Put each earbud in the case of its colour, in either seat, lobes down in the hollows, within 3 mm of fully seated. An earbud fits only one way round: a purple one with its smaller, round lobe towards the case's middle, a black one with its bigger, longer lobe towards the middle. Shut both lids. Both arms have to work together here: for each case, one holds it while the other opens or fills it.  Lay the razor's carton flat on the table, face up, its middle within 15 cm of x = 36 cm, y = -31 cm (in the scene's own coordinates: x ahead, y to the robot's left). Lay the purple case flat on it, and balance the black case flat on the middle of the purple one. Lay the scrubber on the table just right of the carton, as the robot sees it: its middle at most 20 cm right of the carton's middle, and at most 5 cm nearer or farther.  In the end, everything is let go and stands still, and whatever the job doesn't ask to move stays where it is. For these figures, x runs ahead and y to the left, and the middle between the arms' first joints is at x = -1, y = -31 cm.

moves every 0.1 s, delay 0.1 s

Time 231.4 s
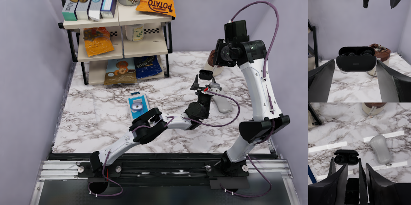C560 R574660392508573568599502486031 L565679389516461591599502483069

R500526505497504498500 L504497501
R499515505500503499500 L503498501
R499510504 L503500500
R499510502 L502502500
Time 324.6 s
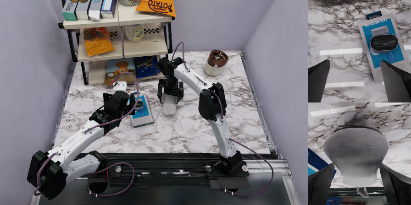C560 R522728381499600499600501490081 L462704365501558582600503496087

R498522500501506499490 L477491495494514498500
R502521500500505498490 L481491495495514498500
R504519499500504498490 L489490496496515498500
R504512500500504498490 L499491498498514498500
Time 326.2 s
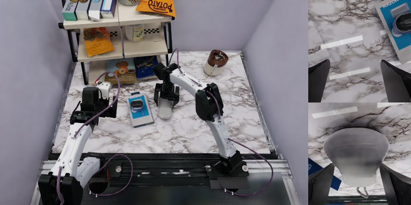C560 R519736380499600500599501488081 L446705361513568572598502480087

R506504498499503498490 L505486505503503497500
R504501500 L504488504503503497500
R503499501 L504493503502502498500
R503500501 L502498501
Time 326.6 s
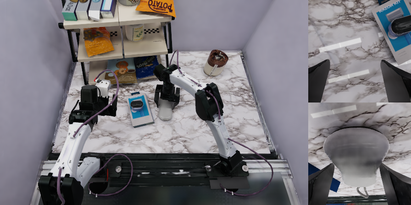C560 R520737379500600499599500487081 L447702362517566573598500478087

R503500501
R503500501
R503500501
R502500501
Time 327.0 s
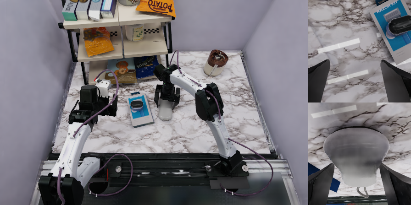C560 R520737379500600499599500486081 L447702362518566573597499477087

R502500501
R502500501
R502500501
R502500501
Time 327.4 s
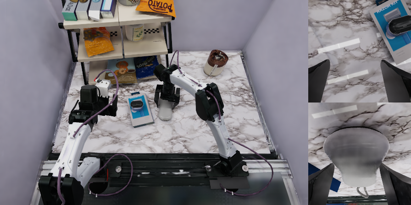C560 R520737379500600499599500486081 L447702362518566573597499477087

R502500501501499499524
R502500501501499499524
R502499501500499499523
R496496501
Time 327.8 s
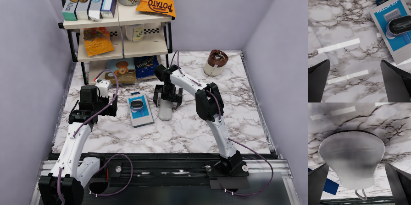C560 R523738380503600500599497484104 L447702362518566573597499477087

R491495499500498503500
R491495498500498503500
R491495499500498503500
R493495500
R494496500
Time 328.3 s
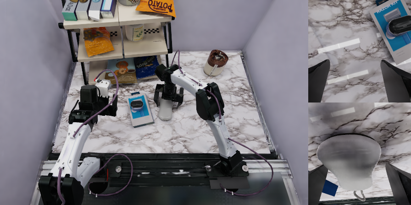C560 R522737381502600501599498484104 L447702362518566573597499477087

R496491497
R498485496
R499469496
R500455496
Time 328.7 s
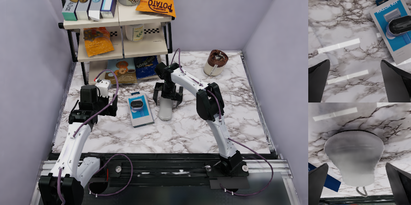C560 R521733382500600501599501484104 L447702362518566573597499477087

R511452494501499498500
R523454490503499497500
R540463485506499495500
R552460487511499495500
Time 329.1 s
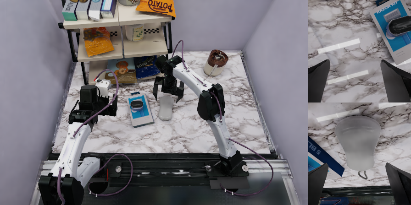C560 R523721380499600503599501485104 L447701362518566573597499477087

R555463492515499496500
R553469502519500497500
R546481506519499497500
R531493507514499497500
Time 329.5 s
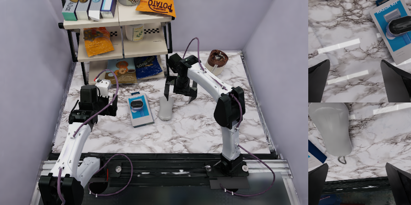C560 R538710374502599514599500484104 L447701362518566573597499477087

R526497507513498497500
R523498508512499497500
R526498504511499497500
R524493505511500498500
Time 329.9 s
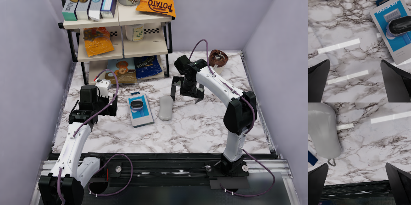C560 R545709373504598521599499486104 L447701362518566573597499477087

R521493506511500498500
R518495506509500498500
R517498505508500498500
R516500505507500498500
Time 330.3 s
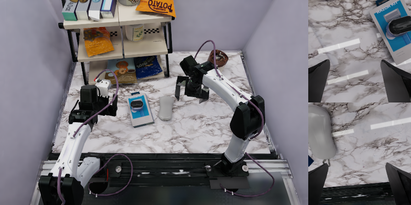C560 R549707373503596527599501486104 L447701362518566573597499477087

R516499504507500498500
R516498504508500498500
R513498505507500498500
R511499505506500498500
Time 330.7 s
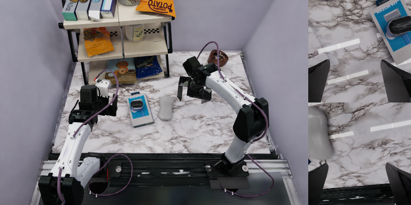C560 R551707372503596529599501486104 L447701362518566573597499477087

R508500506505500498500
R507502506504501498500
R508502505504501497500
R508502505504501497500
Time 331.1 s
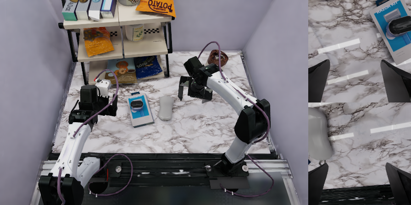C560 R552706373503595531599501486104 L447701362518566573597499477087

R507501504503501498500
R504499503
R502498503
hold
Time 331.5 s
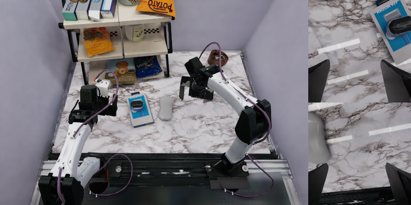C560 R553707374505594533599500485104 L447701362518566573597499477087

hold
hold
R500501498
hold
